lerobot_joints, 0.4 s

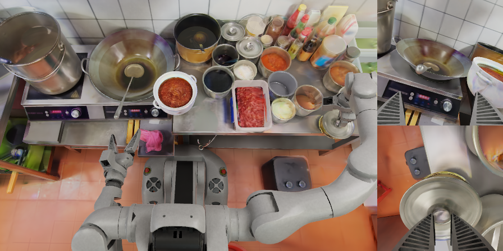R joints 70 -70 -163 -72 3 -4 73, 429 -702 361, -6 -34 -94, 99 -17 0, 28. L joints 141 -17 -9 -168 -16 30 -12, 357 257 363, 94 -1 -35, 11 -95 30, 119. Camera 17 -27 1405, 35 1 -94, 2 -100 0
{"right_j1.pos": 69.8, "right_j2.pos": -70.0, "right_j3.pos": -162.9, "right_j4.pos": -71.9, "right_j5.pos": 3.5, "right_j6.pos": -4.1, "right_j7.pos": 72.7, "right_grip.pos": 23, "left_j1.pos": 141.4, "left_j2.pos": -17.4, "left_j3.pos": -9.5, "left_j4.pos": -167.6, "left_j5.pos": -16.4, "left_j6.pos": 30.5, "left_j7.pos": -12.1, "left_grip.pos": 99}

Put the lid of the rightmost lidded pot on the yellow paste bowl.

{"right_j1.pos": 64.9, "right_j2.pos": -69.4, "right_j3.pos": -161.6, "right_j4.pos": -71.3, "right_j5.pos": 4.9, "right_j6.pos": -5.1, "right_j7.pos": 69.3, "right_grip.pos": 0, "left_j1.pos": 141.4, "left_j2.pos": -17.4, "left_j3.pos": -9.5, "left_j4.pos": -167.6, "left_j5.pos": -16.4, "left_j6.pos": 30.5, "left_j7.pos": -12.1, "left_grip.pos": 99}
